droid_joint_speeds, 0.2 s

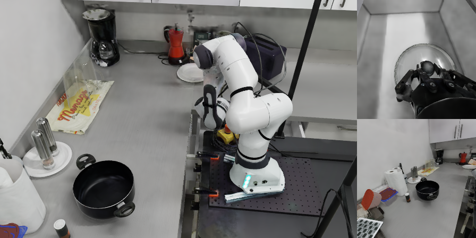R joints -59 59 -13 -119 -44 150 -16, 15 -397 -131, -62 10 -78, 13 99 3, 47. Camera 202 880 1108, 7 -76 -64, -100 -10 0

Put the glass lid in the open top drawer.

[0.01, 0.00, -0.01, -0.02, -0.04, 0.02, 0.03, 0.92]
